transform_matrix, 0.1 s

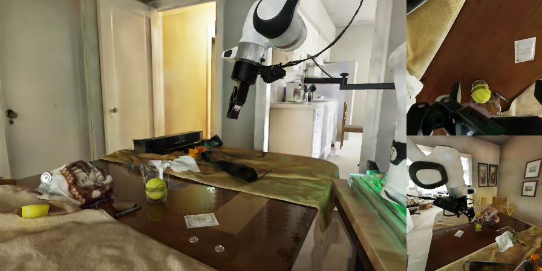R 464 -49 244, 26 16 -95, -31 95 8, 89. Camera 320 717 321, 29 -94 -16, -96 -29 -1
matrix: -0.915 -0.312 0.257 0.464 -0.278 0.947 0.162 -0.049 -0.294 0.077 -0.953 0.244; gripper: 0.089

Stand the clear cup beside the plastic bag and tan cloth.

matrix: -0.858 -0.353 0.372 0.496 -0.297 0.933 0.201 -0.040 -0.419 0.062 -0.906 0.217
